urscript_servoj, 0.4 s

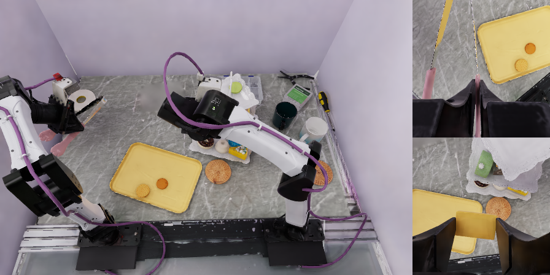R joints 65 108 125 -88 44 66, 244 -5 303, 73 -8 -68, -14 -99 -4, 57. L joints 33 89 94 -86 43 63, 279 376 257, 46 -52 -72, -60 -78 18, 5. Camera -192 7 941, 52 -3 -85, -3 -100 2
servoj([1.1286, 1.8814, 2.1869, -1.5372, 0.7624, 1.1597]) # right
rq_move(94) # right
servoj([0.5773, 1.5567, 1.6354, -1.5071, 0.7566, 1.1027]) # left
rq_move(240) # left

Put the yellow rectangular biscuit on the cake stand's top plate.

servoj([0.8799, 1.9259, 2.3153, -1.4912, 0.8180, 0.9722]) # right
rq_move(208) # right
rq_move(255) # left
